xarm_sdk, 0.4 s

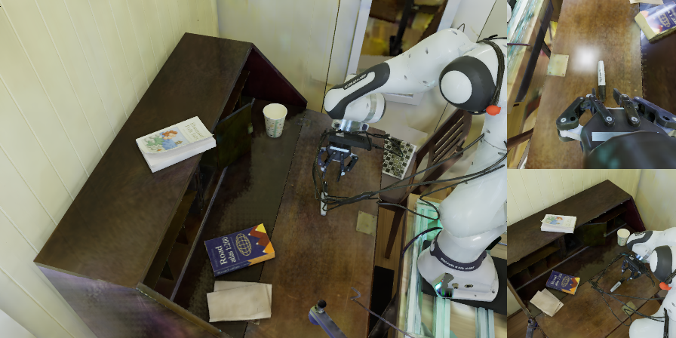R 379 -204 43, 5 50 -87, 98 13 13, 46. Camera 378 709 1137, 18 -61 -77, -96 -29 0
arm.set_servo_cartesian([379.1, -204.2, 42.7, 171.6, -28.8, 101.8])
arm.set_gripper_position(446)

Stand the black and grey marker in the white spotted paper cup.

arm.set_servo_cartesian([386.0, -204.7, 15.1, 171.5, -28.6, 101.8])
arm.set_gripper_position(447)
